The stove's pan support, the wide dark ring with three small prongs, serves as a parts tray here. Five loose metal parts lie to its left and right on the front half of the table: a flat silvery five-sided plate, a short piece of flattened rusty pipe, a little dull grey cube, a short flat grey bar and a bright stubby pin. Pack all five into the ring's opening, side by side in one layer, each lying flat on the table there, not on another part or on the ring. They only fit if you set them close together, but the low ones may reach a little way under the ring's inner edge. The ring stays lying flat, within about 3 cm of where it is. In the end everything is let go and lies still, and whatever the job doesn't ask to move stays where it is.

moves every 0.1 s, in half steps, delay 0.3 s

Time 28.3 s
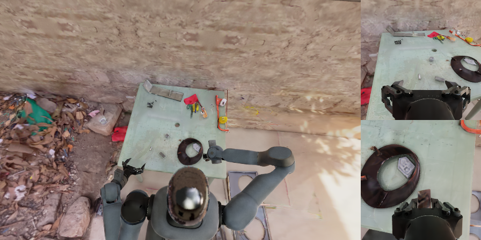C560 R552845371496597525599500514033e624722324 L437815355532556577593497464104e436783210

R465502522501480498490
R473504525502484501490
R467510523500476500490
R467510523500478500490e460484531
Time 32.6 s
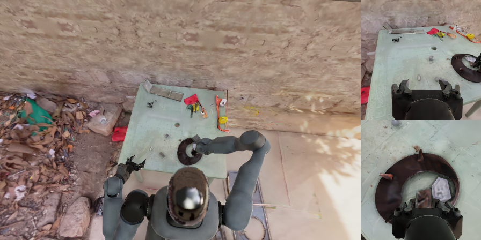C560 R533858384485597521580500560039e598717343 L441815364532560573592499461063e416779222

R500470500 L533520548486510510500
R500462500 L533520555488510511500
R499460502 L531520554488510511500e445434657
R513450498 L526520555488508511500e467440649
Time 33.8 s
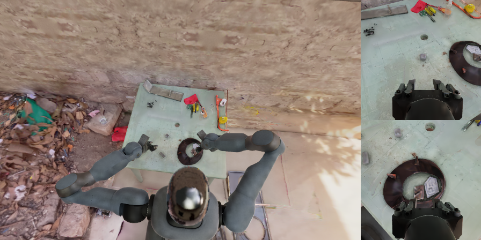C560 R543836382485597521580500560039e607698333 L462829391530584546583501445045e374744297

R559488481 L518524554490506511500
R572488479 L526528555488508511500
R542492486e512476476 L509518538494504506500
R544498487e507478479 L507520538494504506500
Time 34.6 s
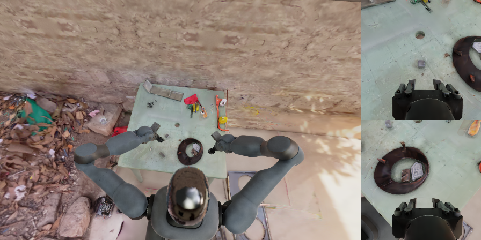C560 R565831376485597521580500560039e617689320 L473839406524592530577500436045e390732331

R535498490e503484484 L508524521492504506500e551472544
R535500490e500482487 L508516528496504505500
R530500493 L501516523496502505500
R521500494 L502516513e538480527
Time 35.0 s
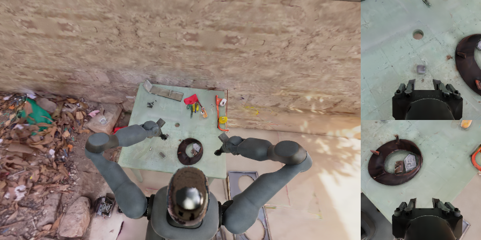C560 R572831374485597521580500560039e621688315 L476844411521595525575500434045e400728341

R518500495 L503512511497502503500e538472525
R516500497 L498506512
R513500498e494490498 L500506513
R513500500e491488501 L502510507497500501500e532478517
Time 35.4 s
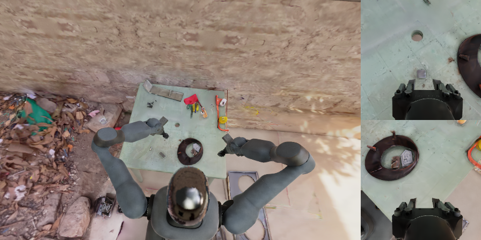C560 R578831373485597521580500560039e621686312 L478847415519596521573500432045e408724348

R515500499 L504510506e541470522
R515500499 L500502513499502504500
R508498501 L496502507
R503498503 L499502504
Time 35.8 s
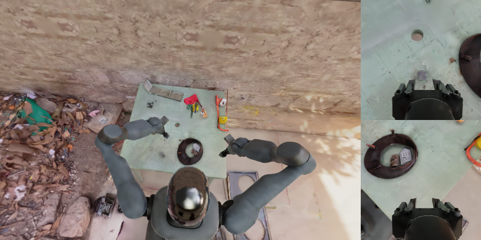C560 R580831372485597520580500560039e621685312 L479849416519596520573500432045e413722350

hold
hold
hold
hold
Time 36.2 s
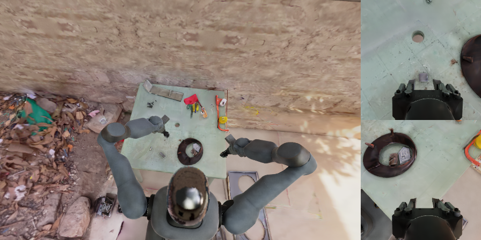C560 R581831372485597520580500560039e621685311 L479849418518596519573500432045e416720352

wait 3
L501514503500498500500
L503524505500496500500
L504526506
L506518508503496499500e533486515
L506512508e537478516
L498508508501498503500
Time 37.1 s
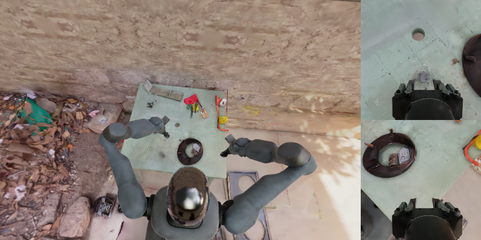C560 R581831372485597521580500560039e621685311 L479853418517597519574500433045e419721353

L497508510
L500512506
L503512505500498500500e529490509
L503508503e532484510
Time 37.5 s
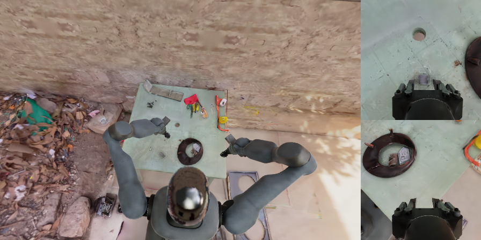C560 R581831372485597521580500560039e621685311 L480856419517597520575501434045e424720355

L500500506
L498498506
L501498503
hold
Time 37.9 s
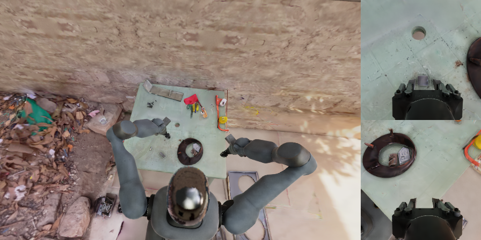C560 R581831372485597521580500560039e621685311 L480858419516597520576500435045e427719357

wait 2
L499498502501498498460
L500498500500498500460
L500500500500500500468
L502500501500500500476
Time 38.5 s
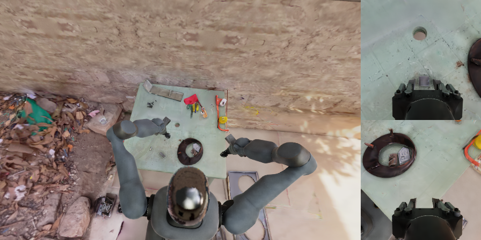C560 R581831372485597521580500560039e621685311 L480858419517596520576500435033e427719357

L502500501500500500476
L500500500500500500476
L500478500
L500456500
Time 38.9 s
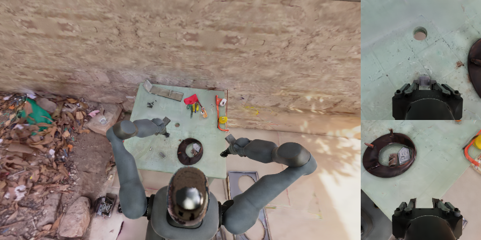C560 R581831372485597521580500560039e621685311 L480858419517597520576500435026e427717356

L524438485501502498490
L546434460500506500490
L561458446500508500490e524446497
L561482448500508500490e535460503
L549496446497506501490
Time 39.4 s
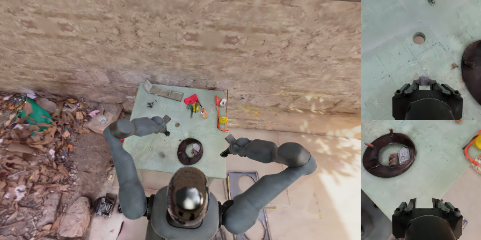C560 R581831372485597521580500560039e621685311 L484847416517597520576501434026e427712355

L548496450500504500490
L555498453500506500490
L556500449498506499490e535486507
L555500453500506500490e536488505
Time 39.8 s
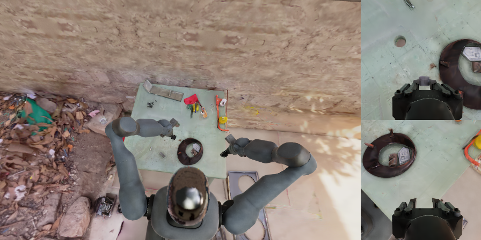C560 R581831372485597521580500560039e621685311 L495844407517596520573501432026e432706356

L551500451500506500490
L551500451498506499490
L552504450
L553506452500506500490
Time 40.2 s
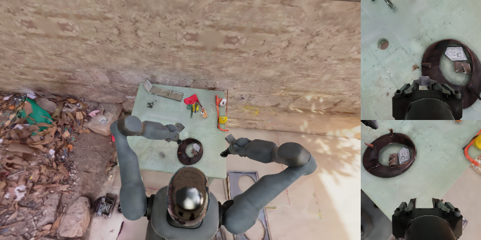C560 R581831372485597521580500560039e621685311 L507844397518596519570501429026e438704357

L549508453500506500490
L529506469e504518506
L523512476498502499490e498526506
L519518481498502499490
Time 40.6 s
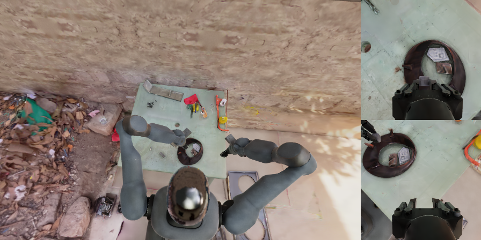C560 R581831372485597521580500560039e621685311 L516845389519596518568501427026e443705358

L519518481
L516514488502502501490
L513512492e496524505
L511510491e491524503
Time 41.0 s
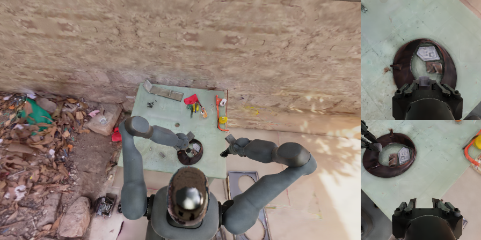C560 R581831372485597521580500560039e621685311 L521848384519597517567500426026e444709359

L507508492
L506506494498502499490
L508508494
L508508494
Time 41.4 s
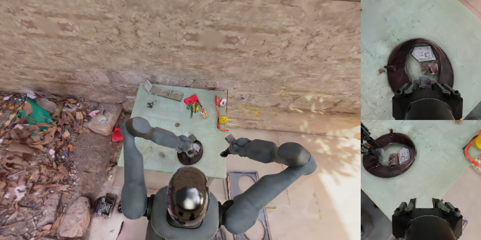C560 R581831372485597521580500560039e621685311 L524850382519597518566501425026e445713360

L506506494e493516502
Le489514501
hold
hold
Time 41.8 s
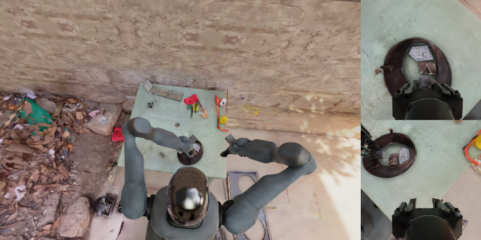C560 R581831372485597521580500560039e621685311 L525851381519597517565500424026e446714360

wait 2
L499508502
L500516500502498501490
L500522500
L501522496e495528503
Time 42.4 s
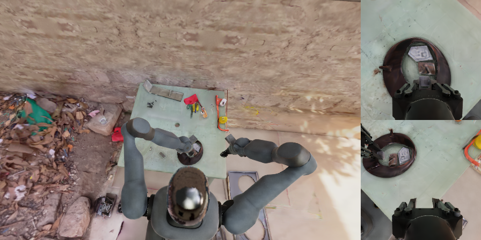C560 R581831372485597521580500560039e621685311 L525851381519597517566500425026e445717361

L500518500e489528501
L500514500
L503510499
L507508498
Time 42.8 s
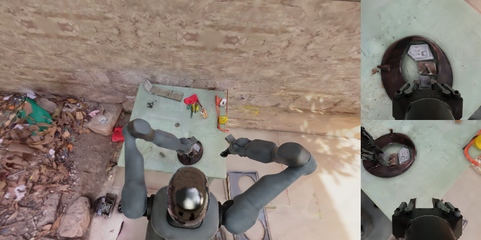C560 R581831372485597521580500560039e621685311 L525855381519597518566501425026e445720361

L509510497
L508508496
L505504497e494512500
Le492508499
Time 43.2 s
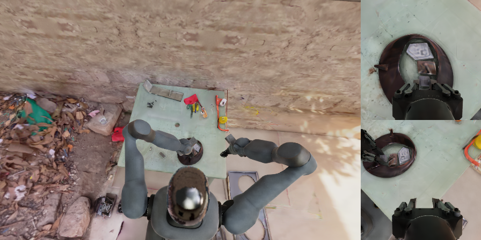C560 R581831372485597521580500560039e621685311 L526857380519597518566501425026e445723361

hold
hold
hold
L497500501500498500514
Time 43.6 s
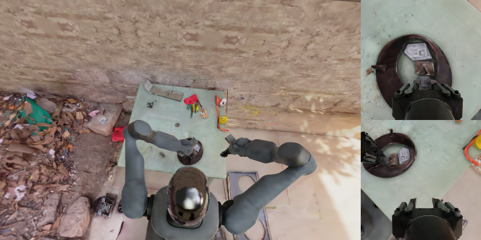C560 R581831372485597521580500560039e621685311 L527858380519596518566501425026e445724361

L497500501500498500506
hold
hold
hold
hold
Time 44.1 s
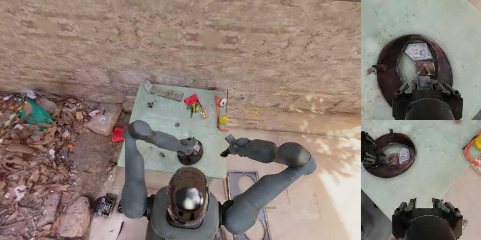C560 R581831372485597521580500560039e621685311 L526858380519596518567501425032e445724361

L501488498
L501474498
L501454503
L501444503
L482452503501518498500
L462464500501534498500e456454486
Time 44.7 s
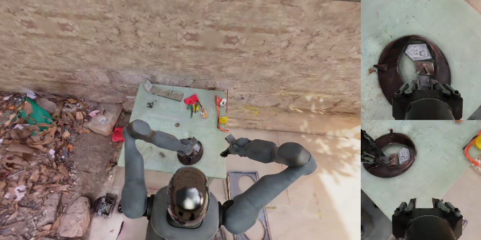C560 R581831372485597521580500560039e621685311 L526853380519597518567501426031e443721361

L443480501499536502500
L444488499499538502500
L439496501499538502500
L439498501499536502500e492448485
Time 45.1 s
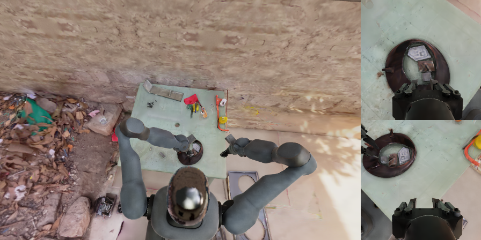C560 R581831372485597521580500560039e621685311 L522846380523596515554500416031e437714359

L441498502499536502500e504446487
L439498508501538503500
L439500508502536501500
L439498508500536500500
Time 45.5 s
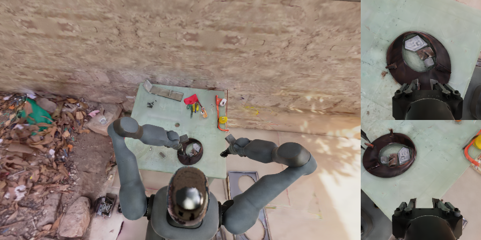C560 R581831372485597521580500560039e621685311 L509845379526596506523500403031e432705356

L439498506499536502500
L438498509502534501500
L439500508502536501500
L437500507499536502500
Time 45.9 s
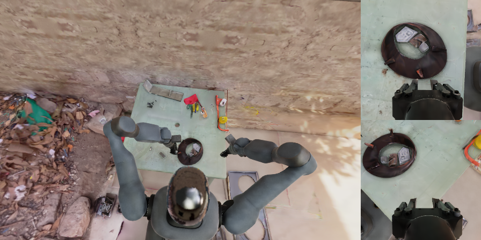C560 R581831372485597521580500560039e621685311 L497845380527596499495500400031e430700353

L441500508499536502500e477502493
L440502510502536501500e473506491
L467502506500518500500
L470504503499516502500
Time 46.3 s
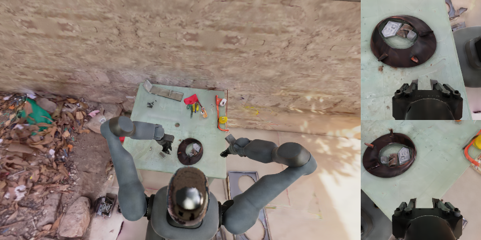C560 R581831372485597521580500560039e621685311 L485845380525596491467500406031e427698352

L466506502500524500500
L461508504502520501500
L473504504502510501500
L482506503499510502500
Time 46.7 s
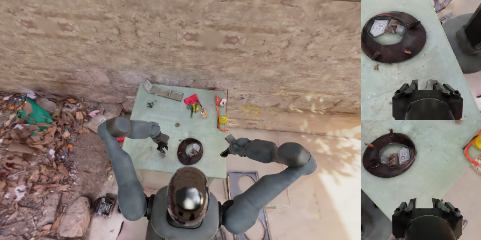C560 R581831372485597521580500560039e621685311 L478846380524596487450501413031e425699351

L484508503499514502500
L482510503500512500500e495512503
L483508501500508500500e492510499
L487508500500508500500
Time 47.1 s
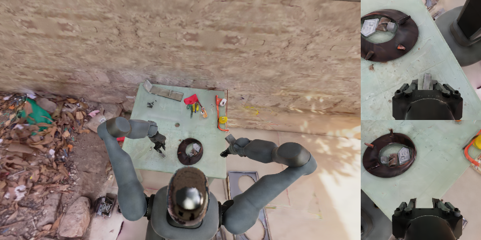C560 R581831372485597521580500560039e621685311 L474847381522596485442501418031e424700351

L489506501499510502500
L487508502499508502500
L489506503500506500500
L491504501
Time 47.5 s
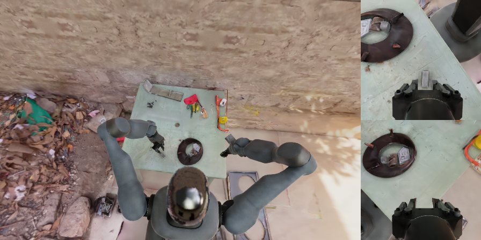C560 R581831372485597521580500560039e621685311 L472848381522596484438501422031e424702352

L496502501
hold
hold
hold
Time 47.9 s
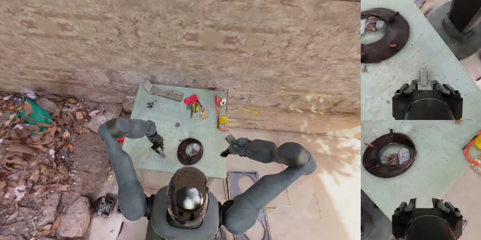C560 R581831372485597521580500560039e621685311 L471849381521596483435501424031e424703352

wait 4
L503514499
L506526496500502500500
L506528494
L507520498
L506516500
L508512502
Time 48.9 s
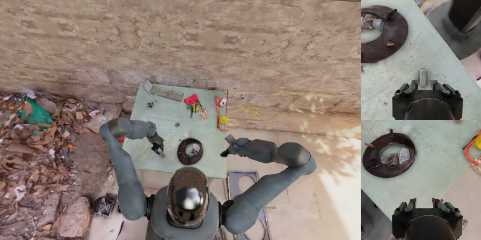C560 R581831372485597521580500560039e621685311 L471853380521596483435500424031e425705353

L506512502
L506510502502502501500
L504510499
L507510498
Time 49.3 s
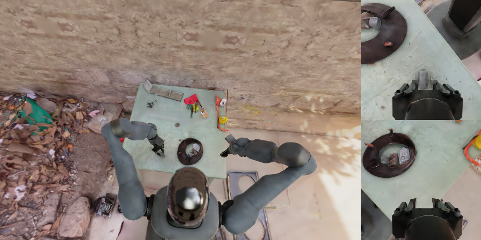C560 R581831372485597521580500560039e621685311 L472857379521596483434501425031e426707354

L504508499
L503502503
L503498503
L503498503
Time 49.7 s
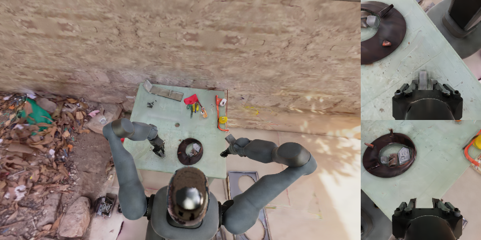C560 R581831372485597521580500560039e621685311 L472859379520596483434500425031e427709355

L504498501
L503498503
hold
hold
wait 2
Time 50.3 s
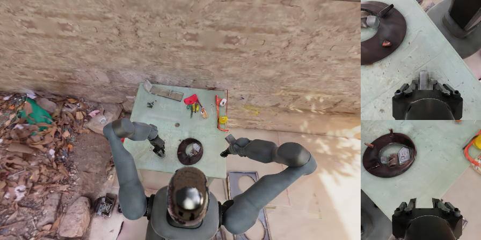C560 R581831372485597521580500560039e621685311 L472859379520597483434501425031e427709355

L500500500500500500469
L500500500500500500469
L500500500500500500481
L501500498500500500484
L500500500500500500484
L500500500500500500484
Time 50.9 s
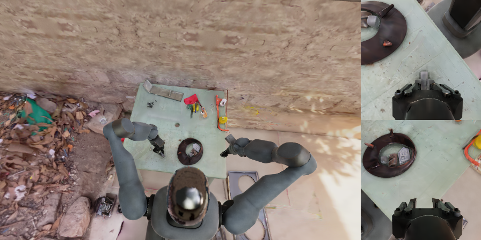C560 R581831372485597521580500560039e621685311 L472859379520597483434501425017e427708355

L500478500
L500456500
L506454502500484500490
L513464500500468500490
L522472497498464499490
L531474502498464499490e469496486
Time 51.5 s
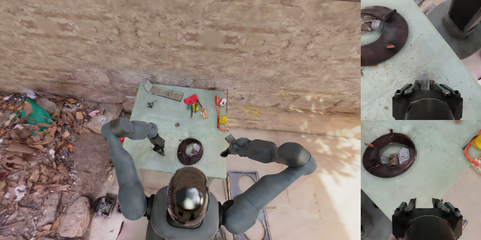C560 R581831372485597521580500560039e621685311 L473852380521597485438501422018e425704353

L534480505500464500490e470504488
L537486502501462498490
L540490500501464498490
L537492502498464499490
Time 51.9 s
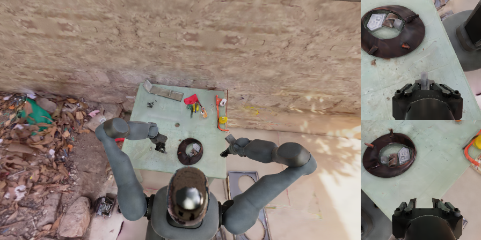C560 R581831372485597521580500560039e621685311 L478847381524597491462500408017e421702350

L539496504498464499490
L539500504500464500490
L537500502500464500490e489524501
L538502500500464500490e492524504
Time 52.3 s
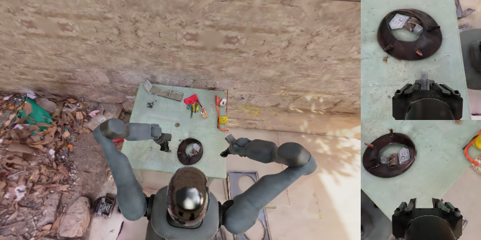C560 R581831372485597521580500560039e621685311 L485845383526597497486501401017e419703350

L540502500498464499490
L540502500498464499490
L539502502501464498490
L538504500500466500490e531500514
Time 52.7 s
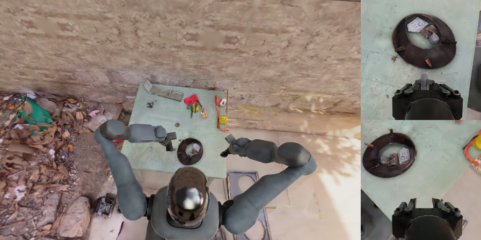C560 R581831372485597521580500560039e621685311 L494845384525597505518500402017e419707351

L538502500498464499490e544490519
L535500507502466501490
L534502507502464501490
L540502500498464499490e543504516
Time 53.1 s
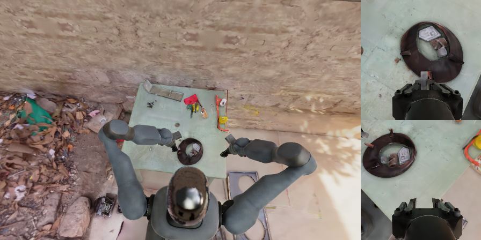C560 R581831372485597521580500560039e621685311 L502845385524596512545500410017e423710353

L541504503498466499490e549500516
L536504512501464503490
L535508509502462501490
L538508506500466500490
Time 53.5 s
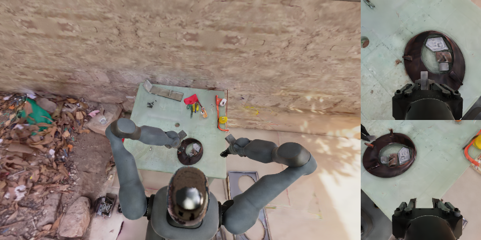C560 R581831372485597521580500560039e621685311 L510845387520597517567500426017e431711356

L520506504500480500490
L518506508500482500490
L515512505500476500490
L524510504500480500490e506542506
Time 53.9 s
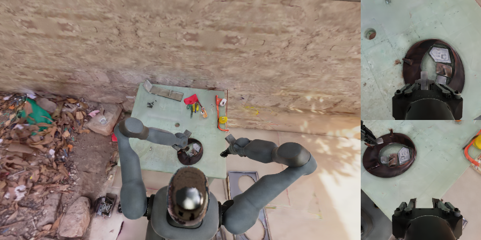C560 R581831372485597521580500560039e621685311 L517846388515596522582500443017e438715359

L510506501500488500490e492540504
L508508501501488498490
L503512503500486500490
L509512499497488501490
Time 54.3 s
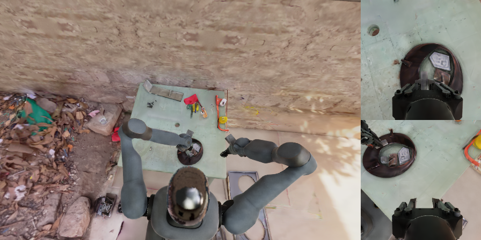C560 R581831372485597521580500560039e621685311 L520847389512596524589500455017e441719360

L508510502500488500490e492546499
L507510504502488501490e486554498
L503516497498486499490
L504506499498492499490
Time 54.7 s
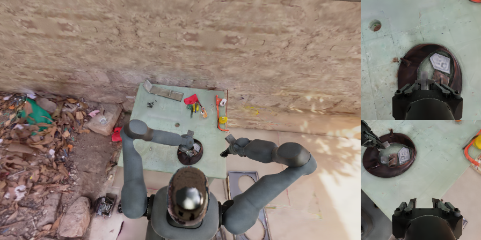C560 R581831372485597521580500560039e621685311 L521849389509596525593500462017e441723361

hold
hold
hold
hold
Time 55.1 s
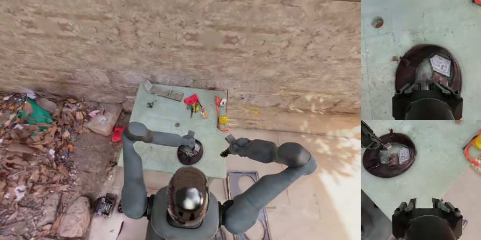C560 R581831372485597521580500560039e621685311 L522850389508597525595500469017e440730361

L498514499500502500490
L499526497500504500490
L497522495
L499518497e489534496
L499518502e487540494
L497520497
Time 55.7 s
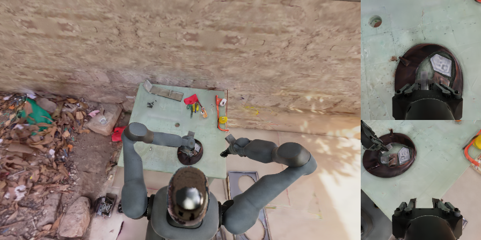C560 R581831372485597521580500560039e621685311 L522854389508597525595500467017e440732360

L499514502
L499510497
L499508491
L497510489e491518495
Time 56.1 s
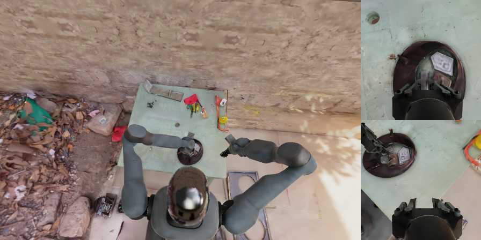C560 R581831372485597521580500560039e621685311 L522857389508597525594500467017e439737360

L497510491e489520494
L498506493
hold
hold
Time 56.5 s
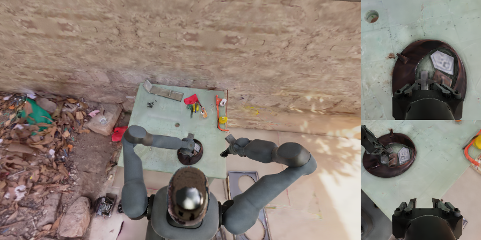C560 R581831372485597521580500560039e621685311 L522859388508597525595500467018e439739359

hold
L498500499500500500514
L498500499500500500505
hold
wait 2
